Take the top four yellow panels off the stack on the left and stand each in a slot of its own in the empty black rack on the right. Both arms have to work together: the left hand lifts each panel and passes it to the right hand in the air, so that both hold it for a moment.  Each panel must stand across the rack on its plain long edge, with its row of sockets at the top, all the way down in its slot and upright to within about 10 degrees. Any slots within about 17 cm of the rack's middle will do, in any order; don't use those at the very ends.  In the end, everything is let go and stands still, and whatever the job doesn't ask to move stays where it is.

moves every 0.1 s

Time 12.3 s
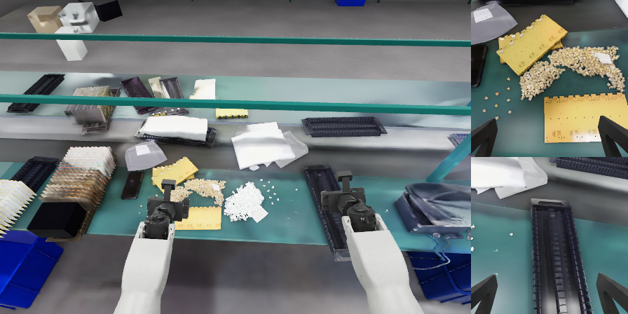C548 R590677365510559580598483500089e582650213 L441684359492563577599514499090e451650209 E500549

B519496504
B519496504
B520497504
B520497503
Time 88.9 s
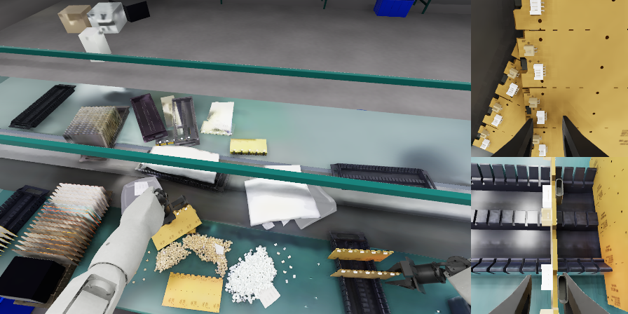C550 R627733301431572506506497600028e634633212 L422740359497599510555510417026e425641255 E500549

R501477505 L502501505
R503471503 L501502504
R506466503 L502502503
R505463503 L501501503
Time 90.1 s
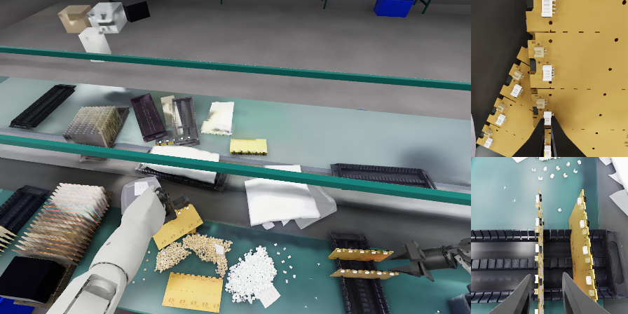C550 R615703304430571508508497600028e644623200 L424738361497599512555512417006e425642253 E500549

R465497510501502502505 L518475491509504502495
R465496511501502502505 L524472488513505504495
R465495512502502502505 L537475481519508504495
R466495513502502502500 L546481476521510505495
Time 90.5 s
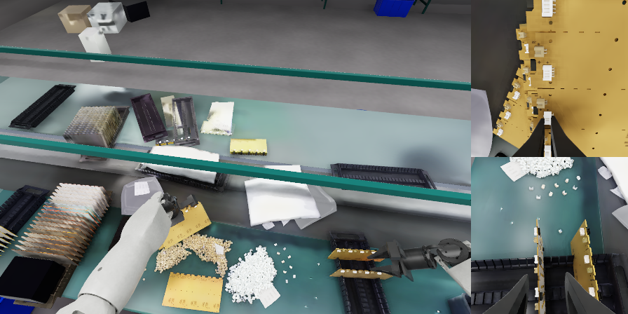C550 R602704305428569509511499599033e640627199 L435727357495595532548530418006e420646237 E500549

R465495514 L552482475523511505495e506518439
R465494514502501502500 L557481473524511505495e510517439
R466493515502502502500 L561480474525511504495e513514443
R467494514502502502500 L561478475525511504495e513510448
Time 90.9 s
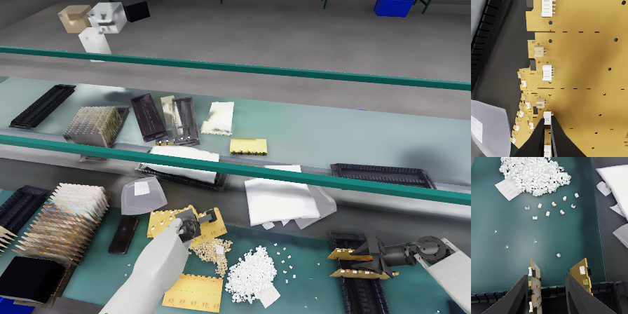C550 R588704308427568511513499599034e636631200 L454720350495579561533559426006e423652217 E500549

R466495513502502502500 L559480474523511504495
R465494514502502502500 L554482476522510504495
R466494514502502502505 L550480480522510504495
R466494514502502502505 L549479481522510504495
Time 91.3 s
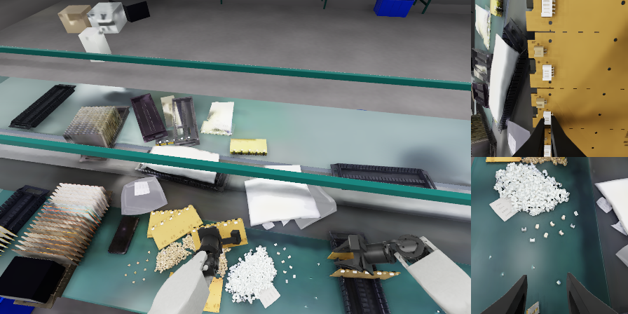C550 R575704310426566512516499599036e630636201 L476714340502557582519581444006e428654202 E500549

R466494514502502501505 L550478481523510504495
R465494514501502501500 L551478481523509504495
R465493514502502502500 L552479480522509504495
R466494515502502502500 L552480480522510504495
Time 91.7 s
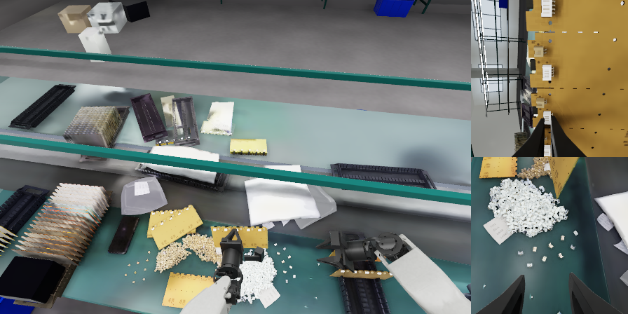C550 R561704313425565514518500598039e624640203 L497704333512528595507596471006e433655196 E500549

R467497514502502502500 L544483484520509504495
R467498514502502502500 L536485487517507504495
R468502514502502502500 L527487492513505503495
R469507514 L523487494511504502495
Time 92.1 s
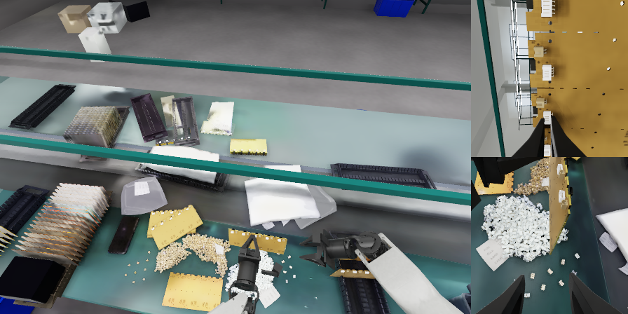C550 R548706315424563516520500598039e617645205 L511700326521509597501600491006e437655194 E500549

R474509514 L516489497509503501495
R479509513 L512490500508502501495
R486507512 L507491503505501501495
R490506511 L505492503504501501495
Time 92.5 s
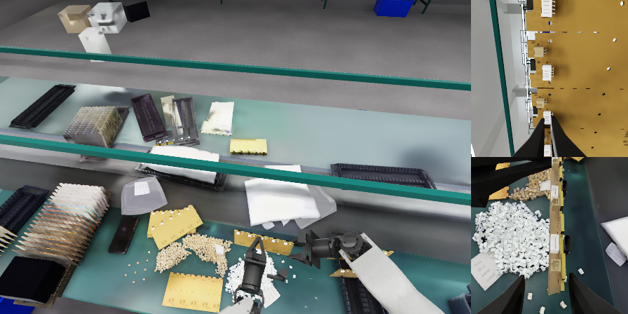C550 R540711317424563516520500598039e611648208 L516699324524503597500600497006e438656194 E500549

R493503509 L502493503503501501495
R495500509 L501493503
R498498508 L500494504
R499498508 L500495504
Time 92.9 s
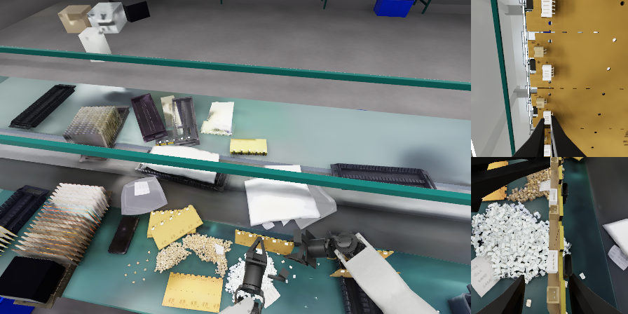C550 R538713318424563516521501598039e609649209 L516699324524502597499600498006e439656195 E500549

R500497507 L500495504
R501496506 L500494504
R501496506 L500495503
R502496506 L500497501
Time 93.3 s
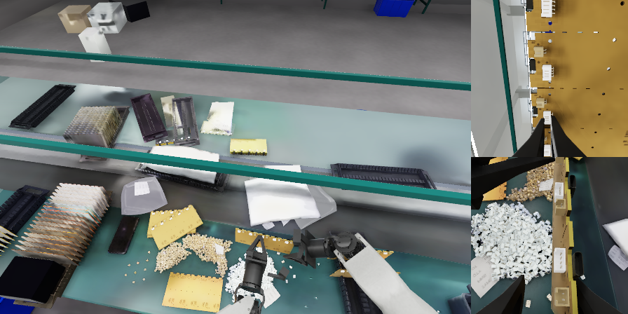C550 R537713318424563516521500598039e608649209 L516698325524501597499600499006e439656195 E500549

R502496506 L500499500
R501497505
R501498504
R501499502
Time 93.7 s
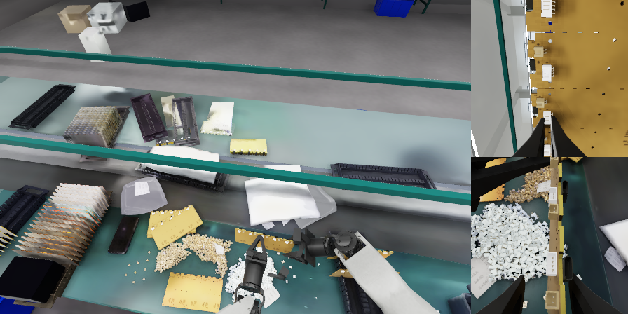C550 R537712319424563517521499598039e608649210 L516698325524501597499600499006e439656195 E500549

hold
hold
hold
R500500501500501500484
R501500503500500500484
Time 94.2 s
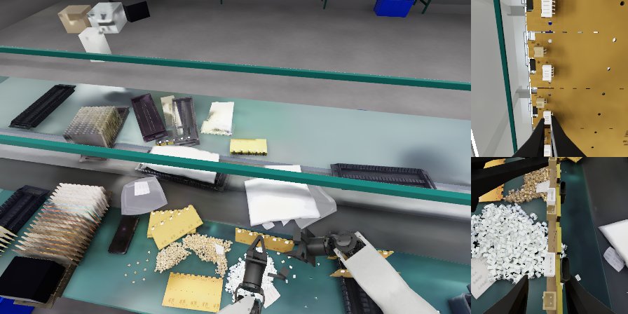C550 R538712320424563517521499598028e608649210 L516698325524501597499600499006e439656195 E500549

R500500502499500500467
R500500502499500500478
R499499501500500500490
hold
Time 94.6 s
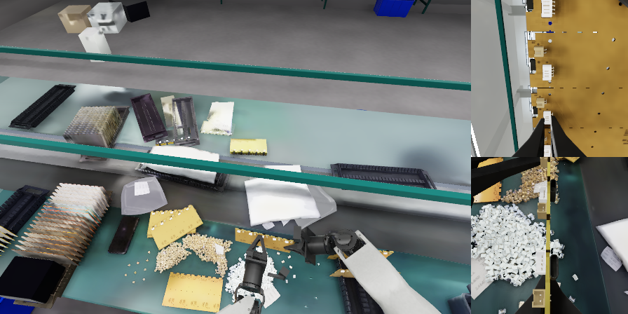C550 R538712321424563517522499598002e608649211 L516697325524500597499600500006e439656195 E500549

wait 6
L500500500500500500522
L500500500500500500522
L500500500500500500517
hold
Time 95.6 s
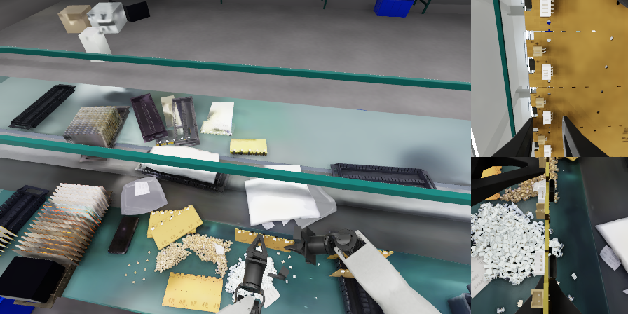C550 R538712321425563517521498598002e608649211 L516698325524501597499600499026e438656195 E500549

hold
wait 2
R508500494 L498500490
R515499489500499500498 L495500480
R525498479501498500498 L487502464498499499500
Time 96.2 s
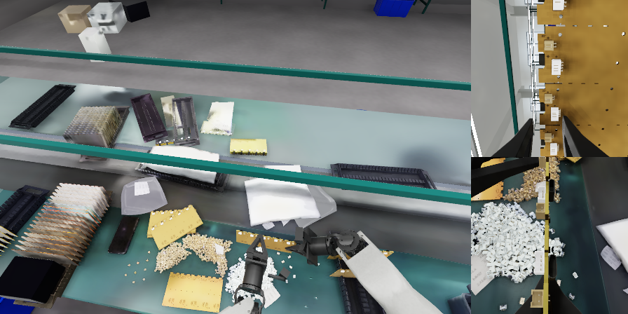C550 R540711319424563517520498598002e610648209 L516695322524499597500600501026e437655193 E500549

R536500472501498500498 L479510451495498499500
R543499467502497500498 L462520471485495498500
R546499463501497499498 L448526498477491497500
R546497462501497499498 L441521524476489496500
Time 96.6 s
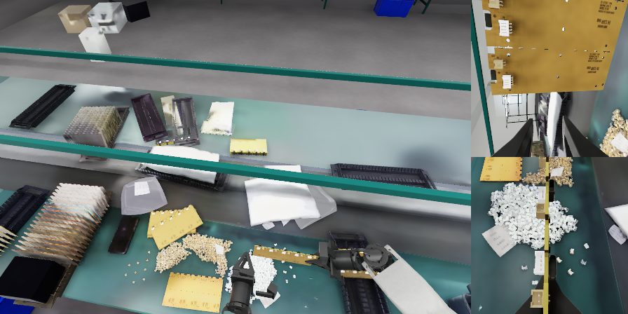C550 R556710307423562515516495599002e621642198 L501704314517522596504597477026e429652183 E500549

R547498462502497499498 L443512536479489496500
R548499465502497500498 L450516534477490495500
R549500467501497500498 L450517532477490495500
R553500477501496499498 L450516533477490495500
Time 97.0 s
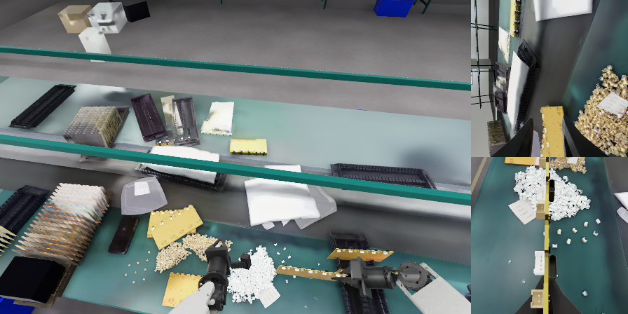C550 R574709294422561513511493599002e632633189 L480711327505552585516584448026e424652191 E500549

R556501485502497499498 L448515535477489496500
R559502494502497499498 L447515537477489496500
R559501498502498499498 L447516537477489496500
R559502497502497499498 L447517536477490496500
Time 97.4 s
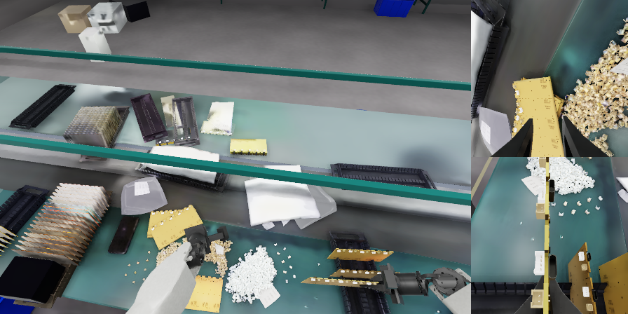C550 R596710291422561511505490599002e639626189 L460718339499578563530560426026e421651207 E500549

R559501499503498500498 L446516538477490496500
R558506499502498500498 L445515539477489496500
R557511500502498499498 L444515539476488496500
R545517502 L448514536477489495500e503486566
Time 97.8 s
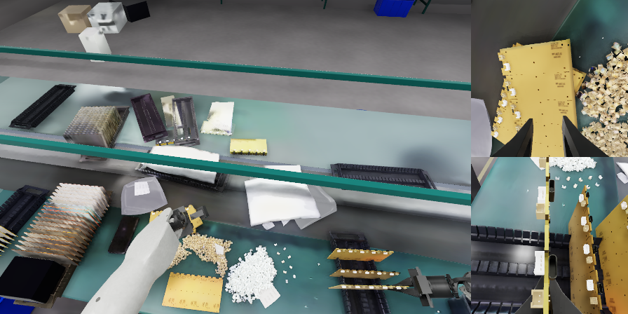C550 R618714289422561509501487599002e642624193 L442725350496593537542535416026e419648228 E500549

R535522502 L451514534478489495500e506483567
R520522500 L458511530482491496500e508483560
R510521498 L468508525485492496500e510482554
R504516499 L479505519489494497500e510486541
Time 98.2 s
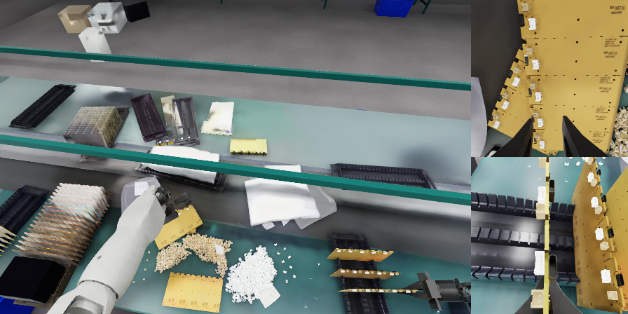C550 R627722288422562510502487599002e641626198 L425729359496599515553515417026e420643247 E500549

R503512499 L488503514493497498500
R503506501 L496502506496499498500
R502503502 L500504500497499499500
R501501502 L501505497
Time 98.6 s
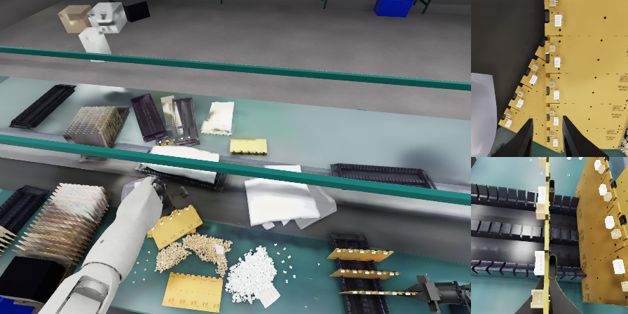C550 R628725287422562510502487599002e639628199 L423729363498599511555510417026e422640254 E500549

R500500502 L501504497
L502503497
L502502498
L502502498
L502502498
L501501498
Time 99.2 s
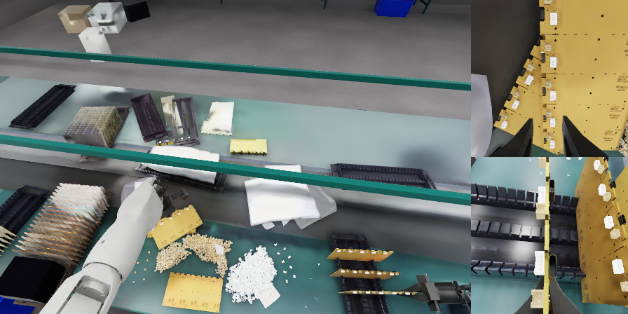C550 R628725287422562510502487599002e639628200 L423730362498599510555510417026e422640254 E500549

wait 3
R499502500
R498505499499502500498
R498508499
R499509498
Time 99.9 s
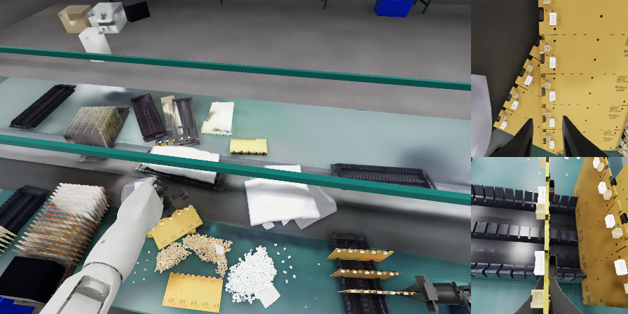C550 R628726287422561511504487599002e638629200 L423730362498599510555510417026e422640254 E500549

R500510498499502501498
R500508500
R500507501
R499507502
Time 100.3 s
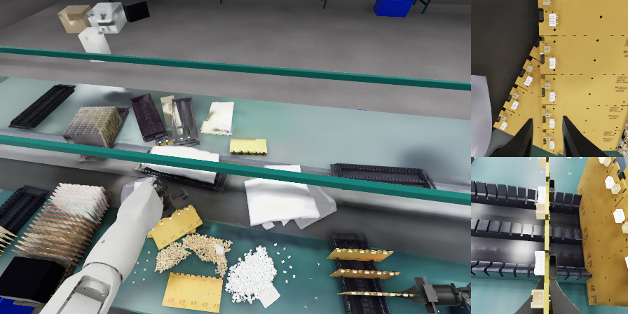C550 R628728287421560510503487599002e637630201 L423730362498599510555510417026e422640254 E500549

R499504501500503499498
R499501501499503499498
R500501502499503499498
R500500503
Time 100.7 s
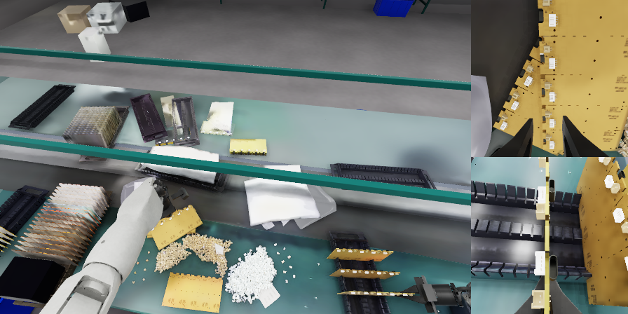C550 R628728287421561510503487599002e637630201 L423730362498599510555510417026e422640254 E500549

R499500501
R500499502
R500500500500500500498
hold
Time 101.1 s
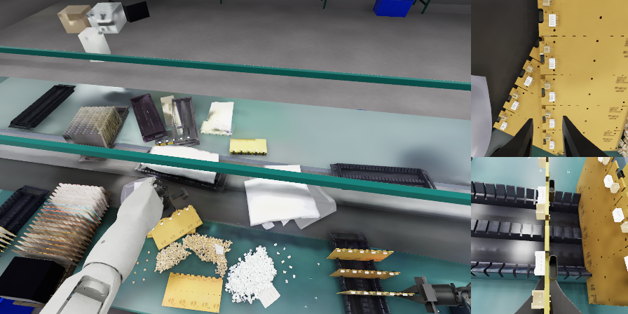C550 R628728287421561511504488599002e637630200 L423730362498599510555510417026e422640254 E500549

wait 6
R500500498
R499501497500501500498
R500501496
R500501495501501499498
R500502494
R500502493
